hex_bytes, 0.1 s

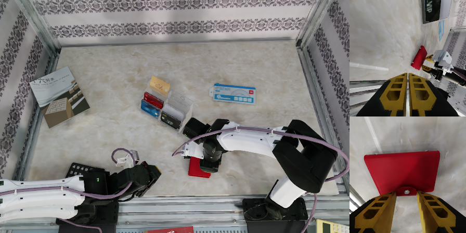R 92 912 327, 0 100 5, 20 -5 98, 37. L -88 859 266, 55 70 46, 57 -71 40, 0. Camera 942, -3 87 49, 100 4 0

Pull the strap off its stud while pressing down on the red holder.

8067F57FF7FB7F280EA757E87E681C800800800FFF
